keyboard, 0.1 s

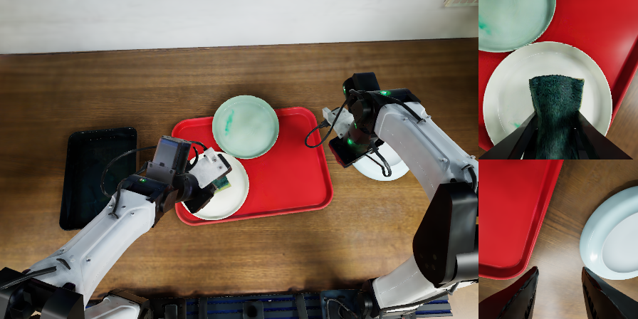R 258 697 281, 10 99 4, 87 -11 48, 43. L -75 709 211, 42 86 30, 60 -2 -80, 33. Camera 790, -1 93 36, 100 1 0

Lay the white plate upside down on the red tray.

R> a15 f1 s3 k1 e1 j1 x3 L> x11
